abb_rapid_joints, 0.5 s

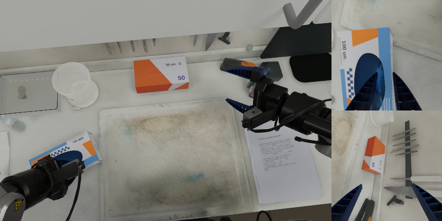R joints -31 -88 54 -114 -26 -6 -120, 441 -189 224, 61 66 -44, 50 10 86, 102. L joints 21 53 9 -126 -120 -70 -33, 267 323 83, 31 -25 -92, -91 -35 -21, 31. Camera 168 30 869, 32 -3 -95, -10 -99 0
T_ROB_R: MoveAbsJ [-30.5,-87.7,54.1,-114.1,-25.6,-6.2,-119.6], vmax, fine, tool0;
T_ROB_R: g_MoveTo 101.6;
T_ROB_L: MoveAbsJ [20.6,53.2,8.8,-126.2,-120.3,-69.7,-33.0], vmax, fine, tool0;
T_ROB_L: g_MoveTo 31.0;

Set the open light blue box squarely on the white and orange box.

T_ROB_R: g_MoveTo 102.2;
T_ROB_L: MoveAbsJ [15.4,55.6,2.8,-128.2,-122.9,-70.3,-39.2], vmax, fine, tool0;
T_ROB_L: g_MoveTo 0.0;
